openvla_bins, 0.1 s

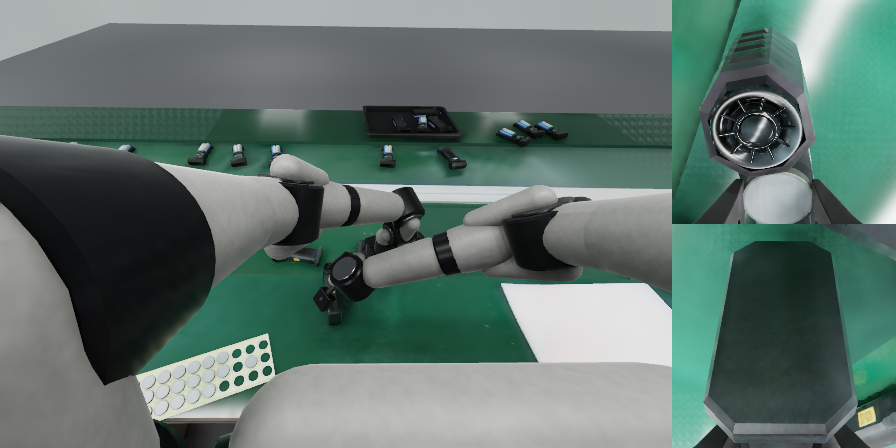R 70 159 702, 34 47 81, -55 -60 58, 28. L 118 124 711, -1 69 72, 37 67 -64, 25. Base. Camera 687, 1 -69 -72

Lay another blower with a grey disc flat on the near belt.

128 128 128 128 128 128 0 126 130 129 127 127 128 142 128 128 128
